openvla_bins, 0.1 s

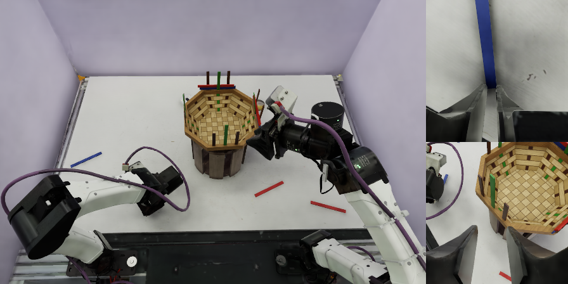R 100 -15 697, -78 -28 56, 57 -68 45, 30. L -205 212 944, -32 21 93, 80 -47 38, 10. Camera 927, 1 -55 -84

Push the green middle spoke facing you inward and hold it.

116 128 131 125 127 119 0 125 116 122 134 123 148 0
